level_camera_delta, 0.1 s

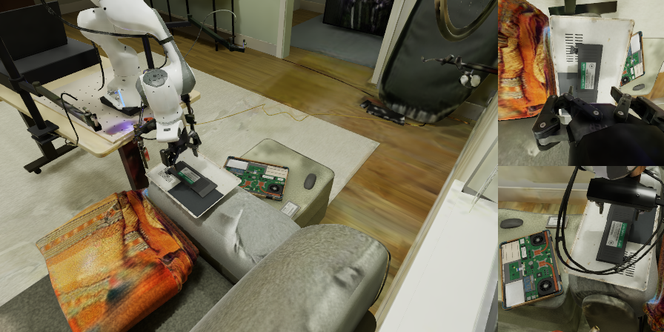R -224 722 824, 10 99 5, 69 -11 71, 88. Camera 1056, 0 67 75, 100 0 0

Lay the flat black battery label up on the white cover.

R499495503502500500499
